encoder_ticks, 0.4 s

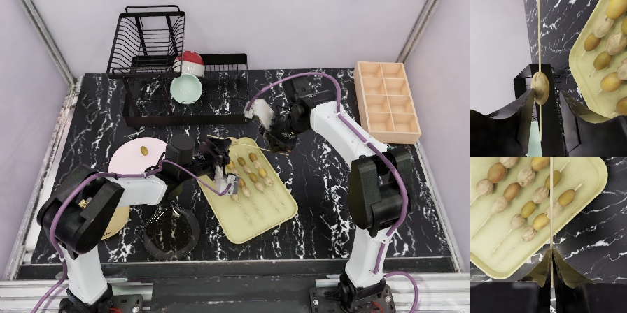R joints 15 108 88 -49 -28 -51, 384 -139 130, 18 54 -83, 95 -31 0, 2. L joints -35 108 51 36 24 84, 397 -15 121, 46 -82 -33, -39 15 -91, 30. Camera -151 -25 956, 53 -1 -85, -4 -100 -1
2222,3279,3049,1486,1731,1464,2,1648,3277,2626,2453,2325,2998,30

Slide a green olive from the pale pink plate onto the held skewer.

2222,3279,3049,1489,1731,1464,0,1627,3086,2554,2189,2079,2741,30
